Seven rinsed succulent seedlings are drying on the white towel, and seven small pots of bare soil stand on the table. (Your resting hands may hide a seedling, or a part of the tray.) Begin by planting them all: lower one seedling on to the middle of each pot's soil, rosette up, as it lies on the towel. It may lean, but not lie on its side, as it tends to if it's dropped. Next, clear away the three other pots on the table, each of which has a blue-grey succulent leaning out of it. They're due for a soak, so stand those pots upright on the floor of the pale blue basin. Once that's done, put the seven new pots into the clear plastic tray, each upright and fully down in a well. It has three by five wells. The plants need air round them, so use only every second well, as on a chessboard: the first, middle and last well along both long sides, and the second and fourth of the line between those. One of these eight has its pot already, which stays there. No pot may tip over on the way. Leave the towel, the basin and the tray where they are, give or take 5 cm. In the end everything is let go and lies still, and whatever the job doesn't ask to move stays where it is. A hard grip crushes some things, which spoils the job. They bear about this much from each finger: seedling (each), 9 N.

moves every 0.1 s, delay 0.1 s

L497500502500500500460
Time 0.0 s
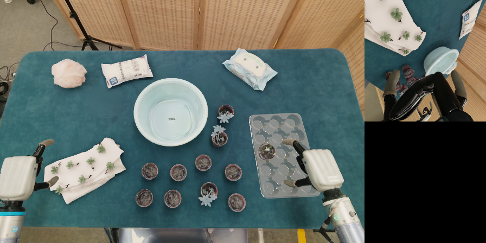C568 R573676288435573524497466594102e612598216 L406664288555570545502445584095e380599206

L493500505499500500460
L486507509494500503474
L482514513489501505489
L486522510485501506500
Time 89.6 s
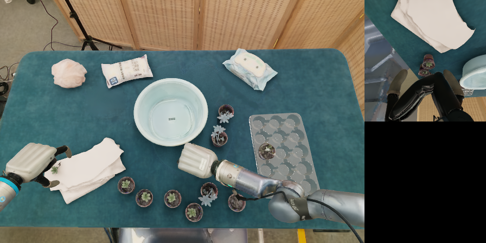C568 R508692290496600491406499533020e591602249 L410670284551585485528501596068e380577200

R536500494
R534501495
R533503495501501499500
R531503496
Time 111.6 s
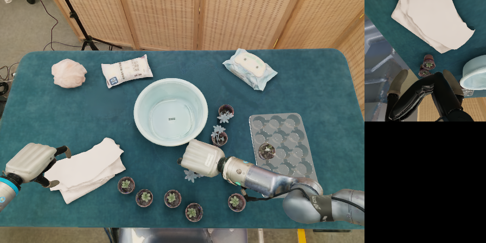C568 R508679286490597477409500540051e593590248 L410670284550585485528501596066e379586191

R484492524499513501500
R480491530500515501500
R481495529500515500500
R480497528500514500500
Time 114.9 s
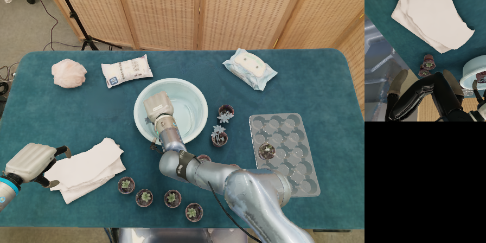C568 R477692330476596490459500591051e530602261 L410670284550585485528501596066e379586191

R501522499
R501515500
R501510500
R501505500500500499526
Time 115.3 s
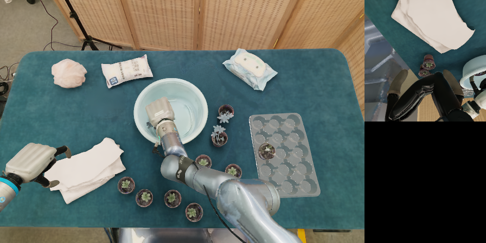C568 R477700330476596489459500591051e528610258 L410670284550585485528501596066e379586191

R501502500500500499526
R501500500500501500511
hold
hold
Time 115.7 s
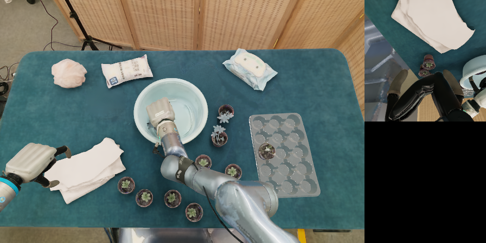C568 R477701330477597490460500592062e528611258 L410670284550585485528501596066e379586191

hold
R499496499
R499492500
R506477503
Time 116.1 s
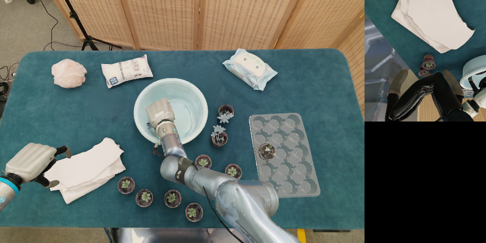C568 R477700329477597489459501591062e529609259 L410670284550585485528501596066e379586191

R513466504
R524469509501501500510
R532478509500501500510
R524488506500500500507
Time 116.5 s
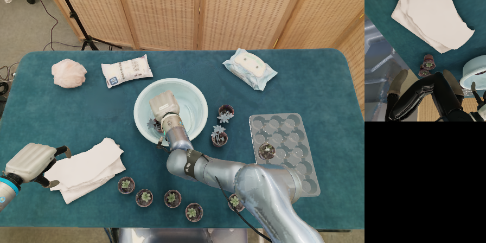C568 R484689330476597489459501591068e537598263 L410670284550585485528501596067e379586191

R525491507
R531492505
R524494506
R524496507
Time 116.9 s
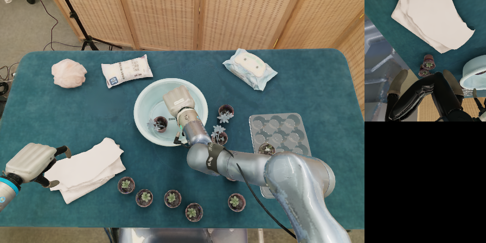C568 R493686333476597489459500591068e546594265 L410670284550585485528501596067e379586191

R529497505
R538495509
R537496508
R537499507
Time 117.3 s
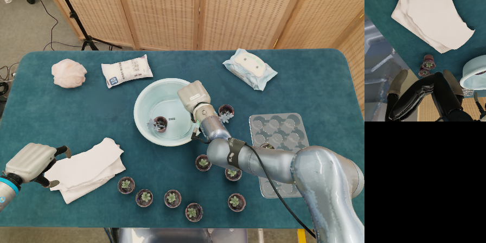C568 R505684335476597489459500591068e555592265 L410670284550585485528501596067e379586191

R537499508
R536500507
R536501507
R536502507e522502494
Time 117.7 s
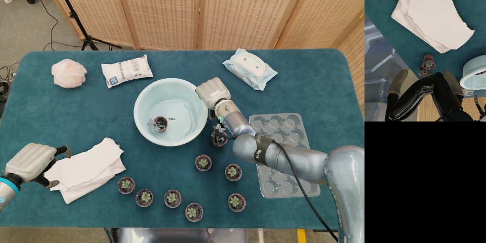C568 R521685338476597489459501591068e567592263 L410670284550585485528501596067e379586191

R532505507e518505494
R527508506
R521508504
R511505502
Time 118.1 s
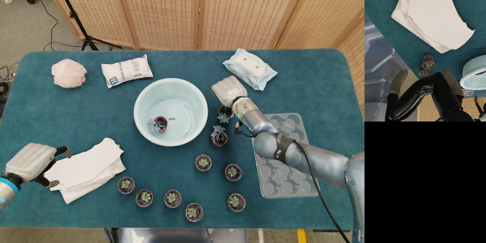C568 R531687340477597489459500591069e573594261 L410670284550585485528501596067e379586191

R507507501
R505509501
R506510501
R505508501
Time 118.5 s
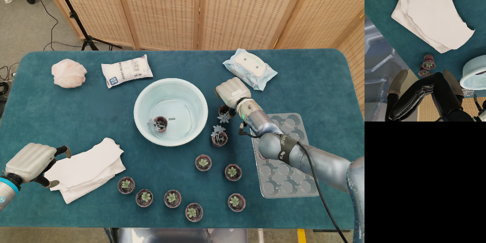C568 R534690341477597489459500591069e575598260 L410670284550585485528501596067e379586191

R504507501
R504506501
R504506501
R505506501
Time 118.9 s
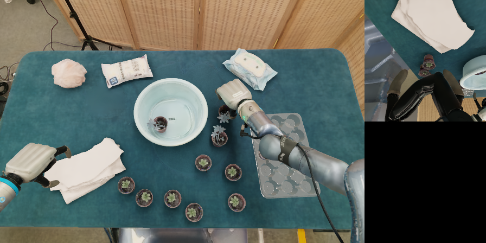C568 R536693341477597489459500591069e576601259 L410670284550585485528501596067e379586191

R503503500
hold
hold
hold
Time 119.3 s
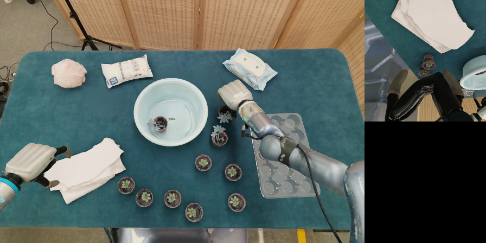C568 R536694341477597489459500591069e576603258 L410670284550585485528501596067e379586191

hold
R502507500
R502515500
R501520499
R499520499
R500514500
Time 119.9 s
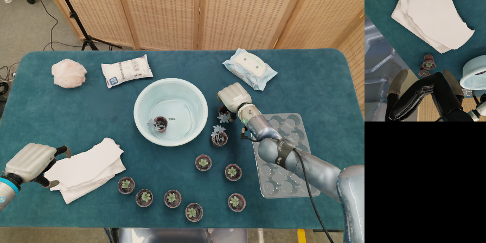C568 R537700341476597489459500591069e576609257 L410670284550585485528501596067e379586191

R500509500
R501504501500501500466
R500502500500501500466
R500500500500500500488
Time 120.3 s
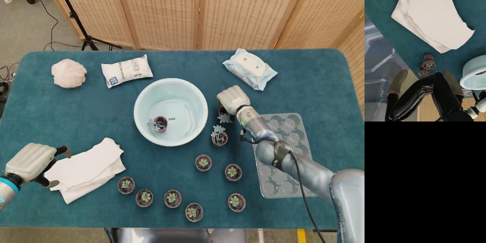C568 R537703341476597489460500592054e575613256 L410670284550585485528501596067e379586191

R499500500500499500494
R500500500500500500494
R501500500500500500494
R500489500500500500504
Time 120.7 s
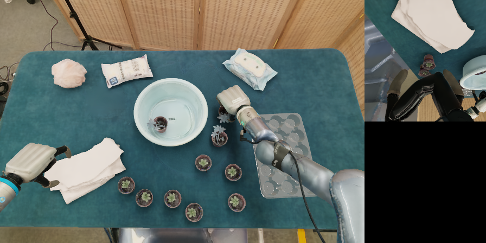C568 R537703341476597489460500592051e575612256 L410670284550585485528501596067e379586191

R500479500
R496463501501502500500
R492455499
R482454498500504501500
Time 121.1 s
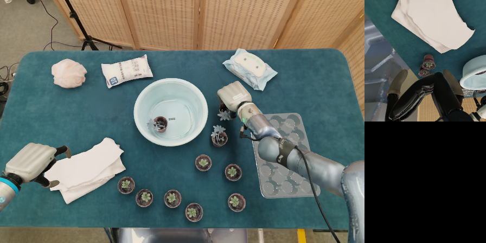C568 R535692340477597489460501592051e575601259 L410670284550585485528501596067e379586191

R476458496500505501500
R468470493500504501500
R469481493500504500500
R481491495
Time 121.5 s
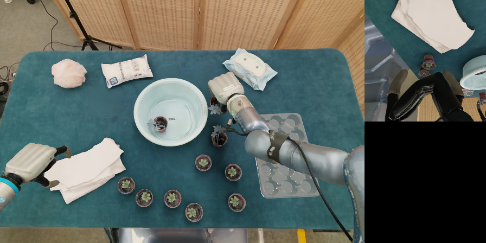C568 R525678338476597491466500594051e567585263 L410670284550585485528501596067e379586191

R479495496501502500500
R473497495501504500500
R463498490
R466501491499502500500
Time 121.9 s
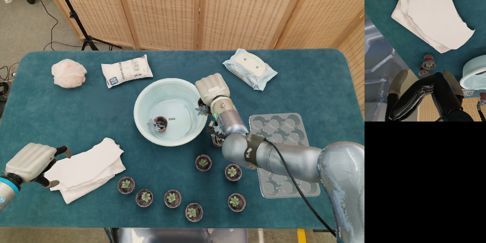C568 R515676336475597492470500595051e557583265 L410670284550585485528501596067e379586191

R466502492500504500500e464503501
R466503492500503501500
R472506493500502500500
R477508495501503500500
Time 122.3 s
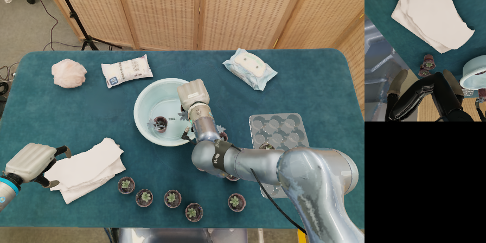C568 R502677332475597493474500596051e545584265 L410670284550585485528501596067e379586191

R479508495
R487504497
R493505500
R494507500
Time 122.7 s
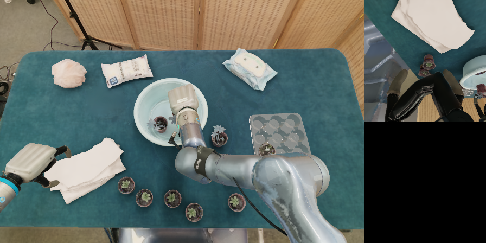C568 R496680331475597494476500597051e538588264 L410670284550585485528501596067e379586191

R493508498
R494506499
R495505500
R495505500
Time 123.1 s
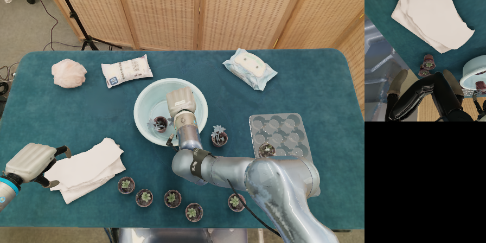C568 R494684330475597494476500597051e537591264 L410670284550585485528501596067e379586191

R494505500
R495505500
R496502500
R498500500
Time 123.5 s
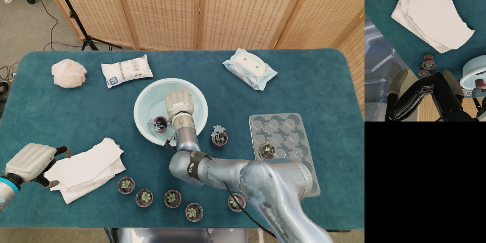C568 R493686330475597494476500597051e535593264 L410670284550585485528501596067e379586191

hold
hold
hold
hold
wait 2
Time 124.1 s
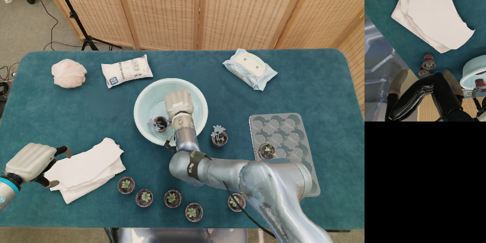C568 R492686330475597494476500597051e535594264 L410670284550585485528501596067e379586191

R499508500
R499515501
R501524499
R502528500
R502527499
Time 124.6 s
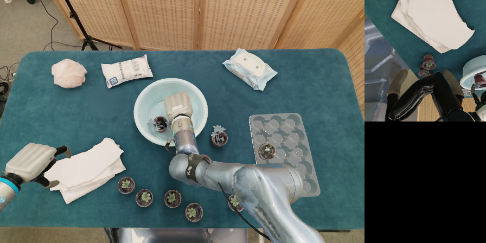C568 R492692331475597494476499597051e534599263 L410670284550585485528501596067e379586191

R501523499
R501515500
R501510500
R501505501499501500525
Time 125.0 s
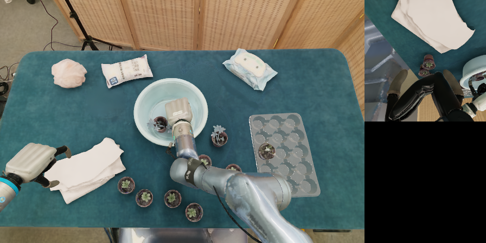C568 R492700330475597494475500597051e532606261 L410670284550585485528501596067e379586191

R502502500499501500525
R501501500500501500511
R500500500500500500505
hold
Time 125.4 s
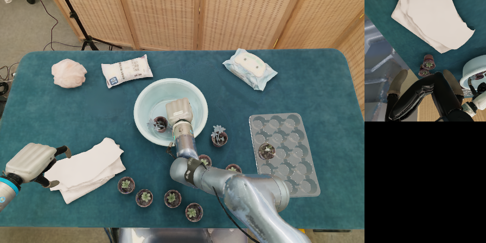C568 R492701330475597494476500597061e532607260 L410670284550585485528501596067e379586191

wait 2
R501489499
R501479499
R508470500502495499510
R515468496503490498510
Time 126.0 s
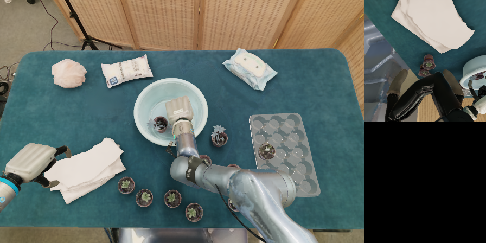C568 R492696329475597493474500597063e534602262 L410670284550585485528501596067e379586191

R522476496504486496507
R521484496505483495500
R521492493505482495500
R521493493505482496500
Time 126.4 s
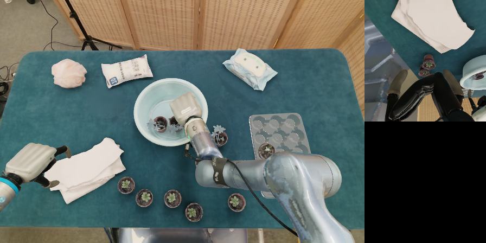C568 R499687327481598494454496589068e547591265 L410670284550585485528501596067e379586191

R523495493504482495500
R523496493504482495500
R523498492504482495500
R524499491505482495500
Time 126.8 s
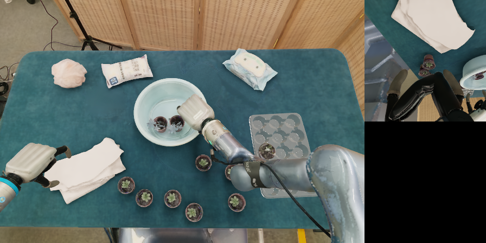C568 R507684324488599496432494573068e561589264 L410670284550585485528501596067e379586191

R524500491505482495500
R524501492505482495500
R524501493505482494500
R524502492505482494500
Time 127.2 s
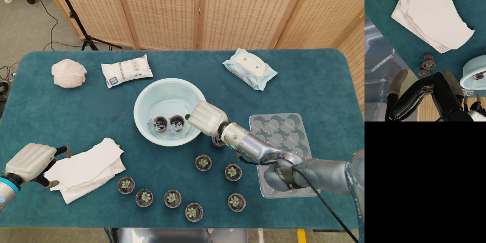C568 R516684320493600500416494553069e573589261 L410670284550585485528501596067e379586191

R523505493506481494500
R523507493506481494500
R517512493504486496500
R511515494502492498500
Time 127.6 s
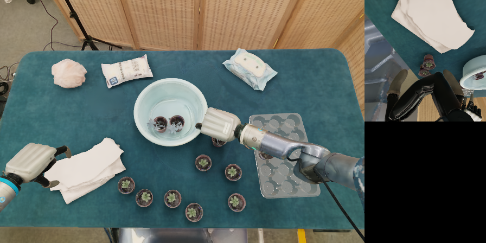C568 R524685318499600506405498530069e577590260 L410670284550585485528501596067e379586191

R507514495501495499500
R506511497501497499500
R505509497500497499500
R504508497
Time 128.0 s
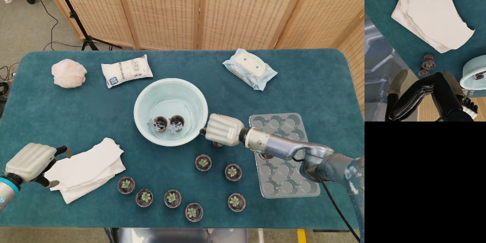C568 R527690316501600508403499524069e577595259 L410670284550585485528501596067e379586191

R504508498501498499500
R504508497500498499500
R504508497500497499500
R503505498
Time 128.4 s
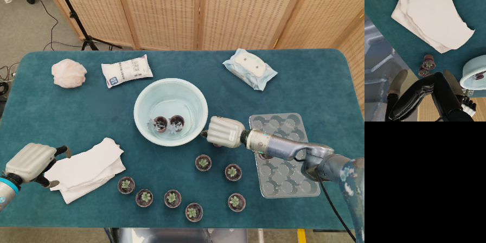C568 R529693316501600509402500520069e576597259 L410670284550585485528501596067e379586191

R502504498
R501502499
R501501499
R501501499
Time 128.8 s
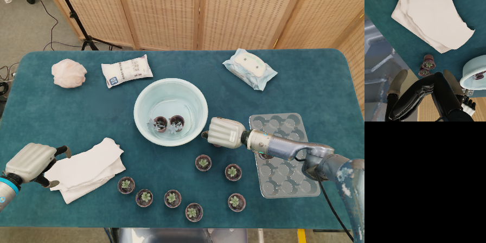C568 R529694316502600509402500519069e576600259 L410670284550585485528501596067e379586191

R501501499
hold
R501508499
R502515499
R501519498
R500519499
R499515499
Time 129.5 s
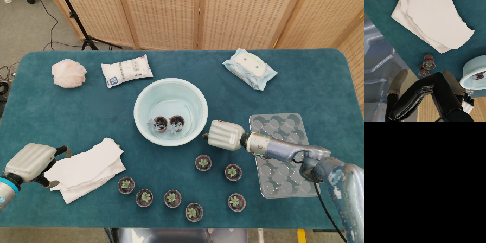C568 R529700315502600509402500519069e575605258 L410670284550585485528501596067e379586191

R499510499
R500504500500500500466
R500501500500500500466
R500500500500500500488
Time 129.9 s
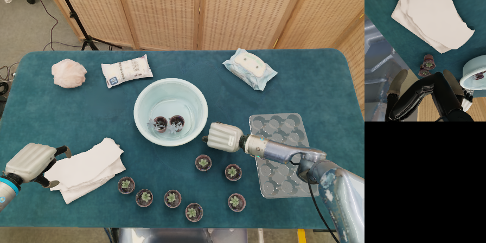C568 R529703315502600508402500519053e574608258 L410670284550585485528501596067e379586191

R500500500500500500494
R500500500500500500494
R500500500500500500494
R500489501500500500504
R500479501
R497463506501504500500
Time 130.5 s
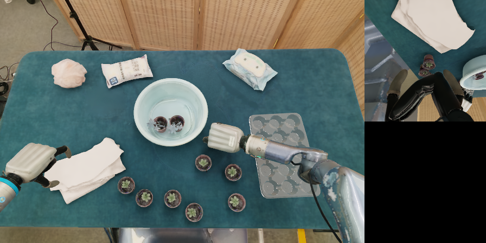C568 R529701314502600508402500519051e575605258 L410670284550585485528501596067e379586191

R493454508501507500500
R484451515500512501500
R480455521500515501500
R475468522500514501500e495476500
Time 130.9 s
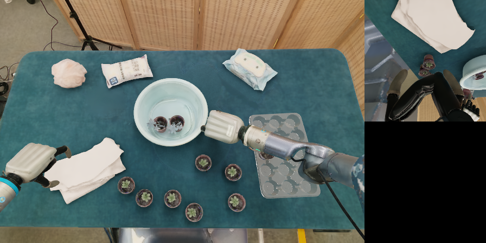C568 R526684319504600508405501531051e576588260 L410670284550585485528501596067e379586191

R474480523500512501500e492489502
R483491512499507501500
R482494513499506501500
R478498518499509500500
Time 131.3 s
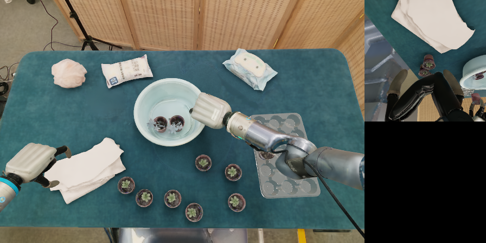C568 R518677326505600508411500545051e572582261 L410670284550585485528501596067e379586191

R469497523500510502500
R470501523499511502500
R473503521499510501500
R476506517500509501500
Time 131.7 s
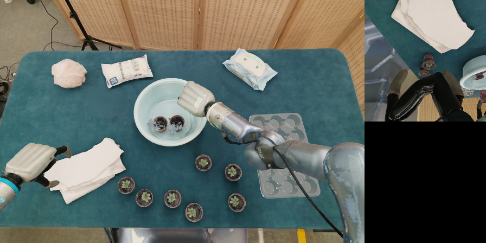C568 R508677336505600507418500557051e562585264 L410670284550585485528501596067e379586191

R482509514500507500500
R484508511499505501500
R490504507500503500500
R494506504
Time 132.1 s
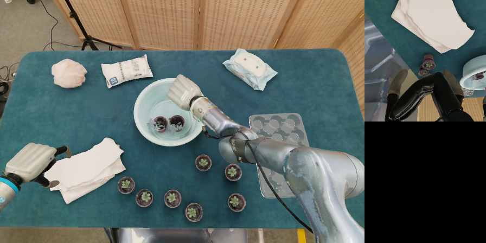C568 R501679341506600507423500564051e551589265 L410670284550585485528501596067e379586191

R496508503
R496508503
R496508502500501501500
R496506502
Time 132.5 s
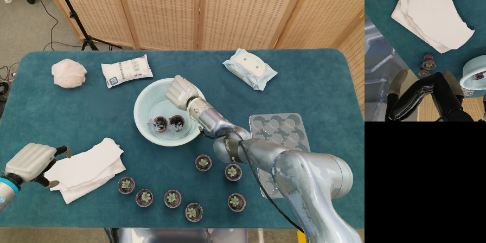C568 R500683343506600507424500565051e548592265 L410670284550585485528501596067e379586191

R497506502
R497506503
R497505502
R498502501
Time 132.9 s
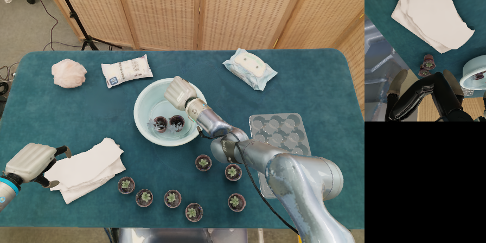C568 R499685344506600507424500566051e547596265 L410670284550585485528501596068e379586191

hold
hold
hold
R499507500
R500515500
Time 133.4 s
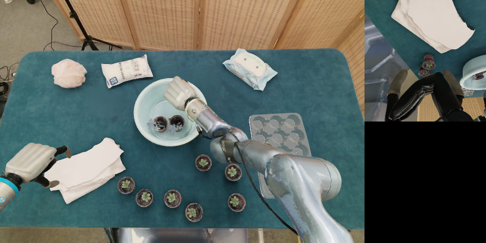C568 R498686344505600507425499566051e547597265 L410670284550585485528501596068e379586191

R500524498
R500528499
R500526499
R500522499
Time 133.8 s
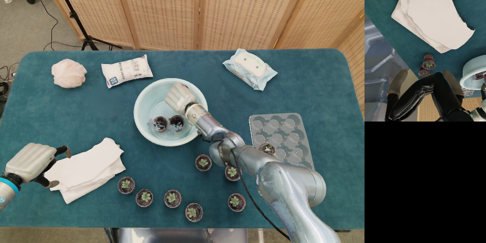C568 R498696344505600507425499566051e546606263 L410670284550585485528501596068e379586191

R499514500
R500510499
R500504500500500499525
R500501500500500499525
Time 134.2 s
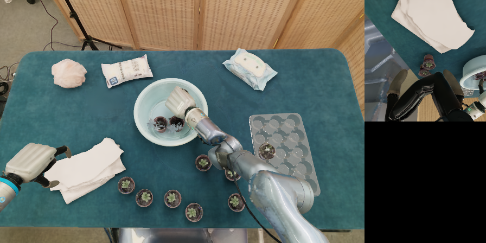C568 R498701344506600507425500566052e544613261 L410670284550585485528501596068e379586191

R499500500500500500512
R499499501500500500505
hold
hold
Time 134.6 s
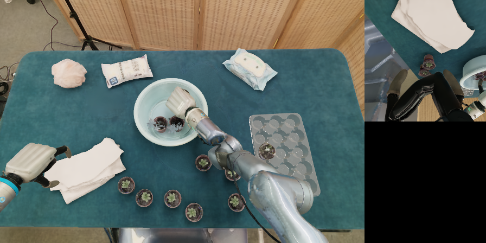C568 R499702344506600506425500566062e544613261 L410670284550585485528501596068e379586191

hold
R499489500
R499478500
R501463496499501503510
R504456490499501503510
